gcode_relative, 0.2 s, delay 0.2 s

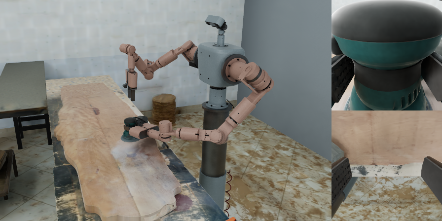R 434 -414 202, 4 0 -100, 1 -100 0, 82. L 519 -124 115, 38 -92 -9, -92 -38 -1, 65. Camera 949 1673 886, -32 -88 -34, -94 34 0

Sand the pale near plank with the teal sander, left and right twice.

T2 G91 G1 X1.3 Y11.6 Z-0.2 A0.0 B0.0 C0.0 S24.2
